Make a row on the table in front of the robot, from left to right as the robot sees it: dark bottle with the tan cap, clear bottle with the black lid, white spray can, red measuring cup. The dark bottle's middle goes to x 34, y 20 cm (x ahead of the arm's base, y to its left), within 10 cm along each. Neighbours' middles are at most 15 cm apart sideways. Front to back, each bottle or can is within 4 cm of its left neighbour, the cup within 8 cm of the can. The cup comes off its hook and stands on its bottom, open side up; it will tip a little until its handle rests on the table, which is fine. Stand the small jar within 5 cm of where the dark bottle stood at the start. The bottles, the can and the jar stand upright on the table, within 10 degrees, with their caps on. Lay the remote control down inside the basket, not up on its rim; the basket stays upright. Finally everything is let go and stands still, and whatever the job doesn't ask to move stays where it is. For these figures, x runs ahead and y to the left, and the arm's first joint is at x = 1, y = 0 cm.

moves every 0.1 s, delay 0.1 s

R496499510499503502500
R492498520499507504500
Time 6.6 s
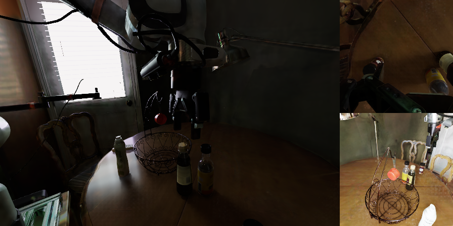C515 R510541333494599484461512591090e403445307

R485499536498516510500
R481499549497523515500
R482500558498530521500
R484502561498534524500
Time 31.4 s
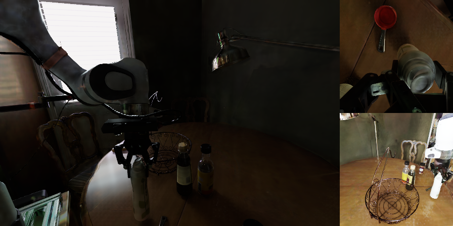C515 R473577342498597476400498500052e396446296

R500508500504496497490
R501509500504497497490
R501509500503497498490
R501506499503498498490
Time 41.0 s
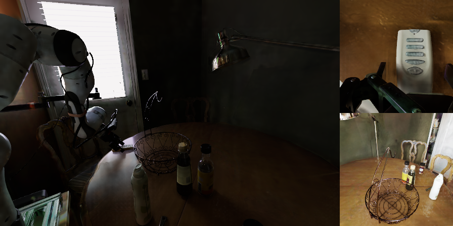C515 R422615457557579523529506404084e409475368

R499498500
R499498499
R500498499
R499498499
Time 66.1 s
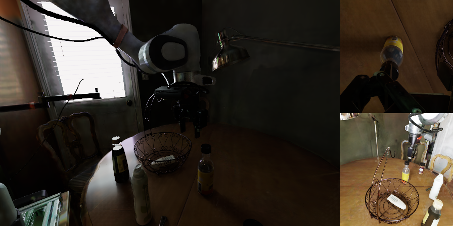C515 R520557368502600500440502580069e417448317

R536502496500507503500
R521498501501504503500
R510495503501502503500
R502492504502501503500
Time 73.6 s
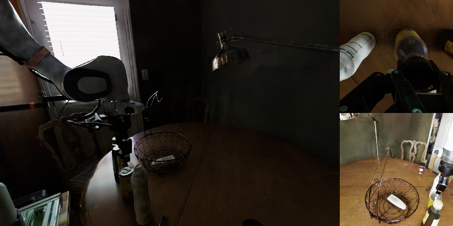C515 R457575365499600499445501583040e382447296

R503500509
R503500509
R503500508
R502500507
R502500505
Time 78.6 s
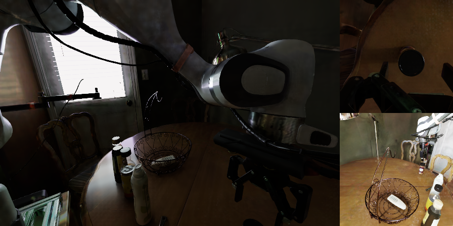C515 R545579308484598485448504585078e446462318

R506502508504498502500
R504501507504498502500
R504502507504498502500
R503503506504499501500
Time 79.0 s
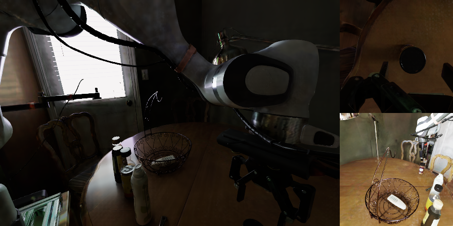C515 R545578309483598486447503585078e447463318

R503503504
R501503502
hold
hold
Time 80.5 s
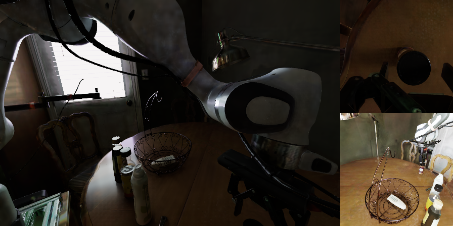C515 R544592309480597489447499585078e452467319

R500512499
R501505500
R501502500
R501502500
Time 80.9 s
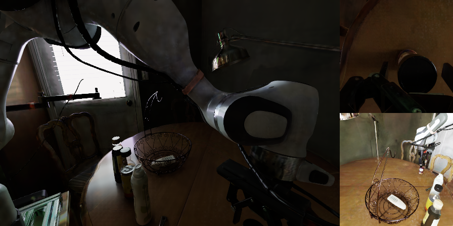C515 R544596308480597489447499585078e454469319

R501502500
R499502500
R498501500
R497500500
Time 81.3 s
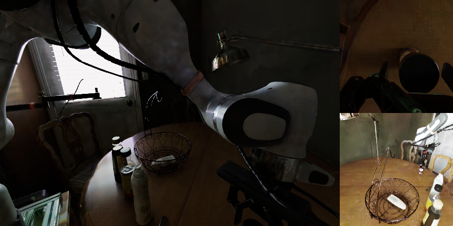C515 R544597308482598489447500585078e454469319

R498498501
R498497501
R499497501
R499497501
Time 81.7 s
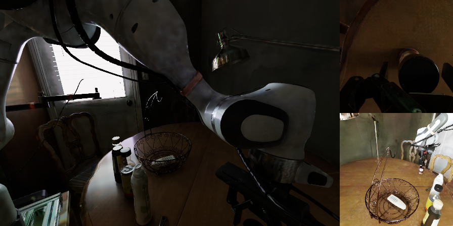C515 R544596308483598489446500584078e453468319

hold
hold
hold
hold
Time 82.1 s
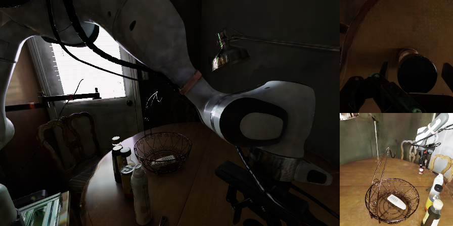C515 R544596308483598489446500584078e453468319

R500501500499500501460
R500501500499500501460
R500501500499500501460
R500501499499500501460
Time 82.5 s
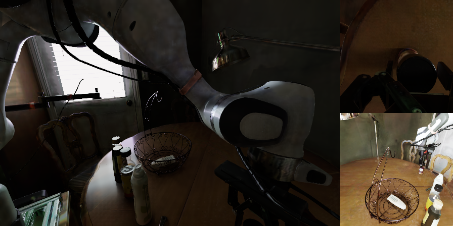C515 R544596308483598489446500584056e453468319

R500501499499500501460
R500501499499500501460
R500501499499500501460
R500501499499500501460
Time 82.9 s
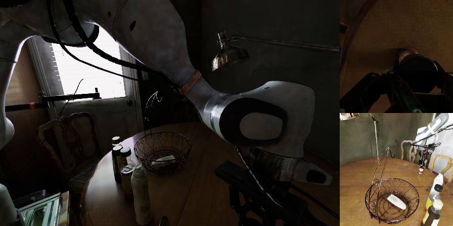C515 R544596308483598489446500584049e453468319

hold
hold
hold
R502501499
R500489503499499500490
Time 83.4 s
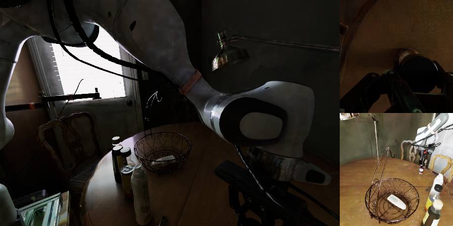C515 R543596309482598489446499584049e453468319

R497478507
R488475525500491499490
R479473540500484498490
R469476552501477498490
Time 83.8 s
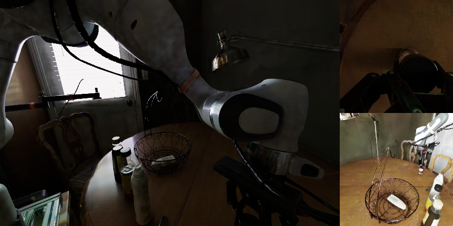C515 R542594313482597486441500581049e450466321

R461482558502471499490
R459487557502467498490
R461491553503465497490
R462493551503464497490
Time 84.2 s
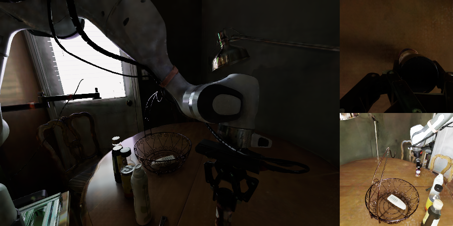C515 R534592330484597481422499563049e445463324

R463494550504463497490
R463491550504464497490
R463488551504464497490
R464485551504467497490
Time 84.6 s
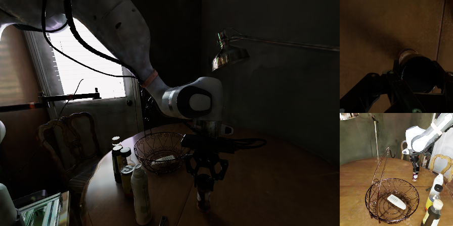C515 R524593346490597477405498531049e438459327

R464485552504469497490
R469492545504476497490
R473500538504481497490
R483506522503488497490
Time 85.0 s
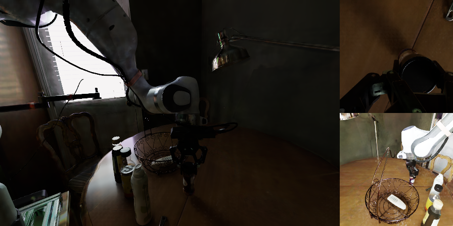C515 R514592362496597476400497504049e433457329

R491510510503493497490
R498510503503496497490
R502509501504498497490
R503505502504498497490
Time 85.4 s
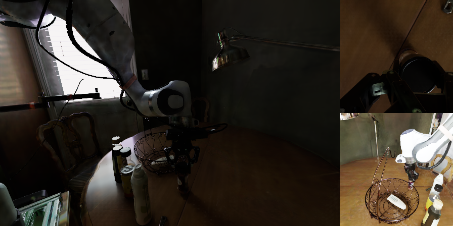C515 R510595366498597476400497497049e433457330

R503503502504499497490
R503503502503499497490
R503503501503499497490
R503503501503499497490
R503503502503499497490
R502503501503499498490
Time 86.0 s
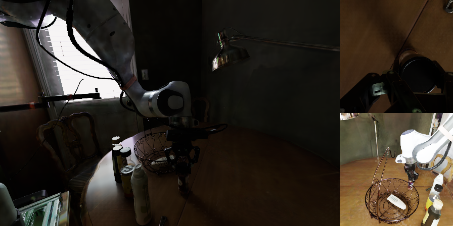C515 R510596366500597477400499496049e433457330

R500503501503500499490
R499503500
R499503501
R499502501502500499527
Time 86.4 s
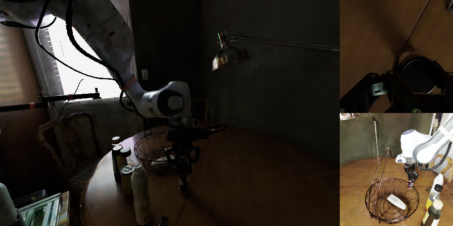C515 R511596366500597477400499496049e433457330

R499502501502500499527
R499500501502500499527
R499497501502500499520
R500484504501500499511
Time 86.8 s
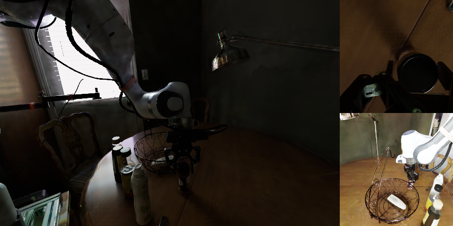C515 R510597366500598478400499496069e433457330

R500472506
R499455510
R498440513
R496433514
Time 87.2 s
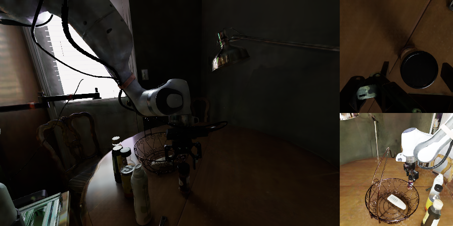C515 R512592367502598479400501496076e431456329

R494433514
R492443512
R491453510501500503500
R491469507501500503500
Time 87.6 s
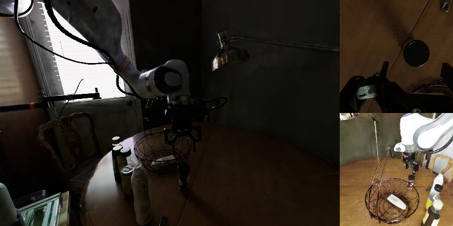C515 R512576370504598478400503496076e424452325

R492481505500499503500
R492488504500499503500
R492491504500499503500
R493491504500500503500
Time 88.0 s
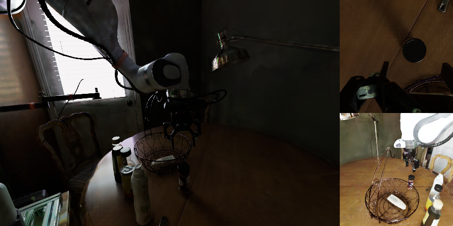C515 R512572371504598479400503496076e422451324

R493491504500500503500
R495491504
R497493503
R498495502
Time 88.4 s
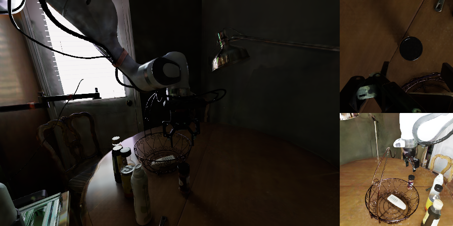C515 R511570372501598479400501496076e422451324

R499498500
hold
hold
hold
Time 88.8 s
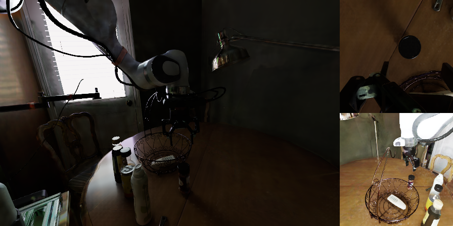C515 R510569372501598479400500496076e422451323

hold
hold
hold
hold
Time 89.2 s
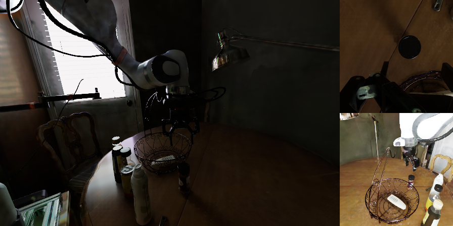C515 R510569372501598479400500496076e422451323

hold
hold
hold
hold
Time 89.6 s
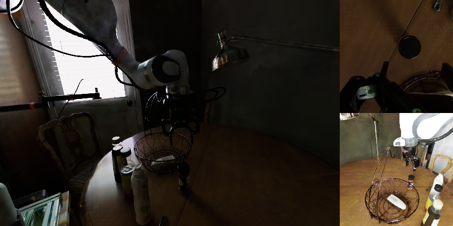C515 R510569372501598479400500496076e422451323

hold
hold
hold
hold
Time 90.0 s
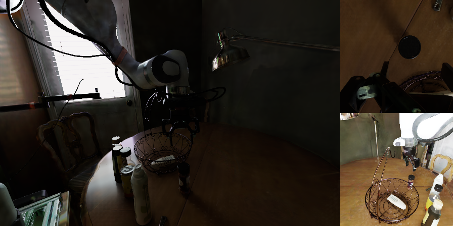C515 R510569372501598479400500496076e422451323

done
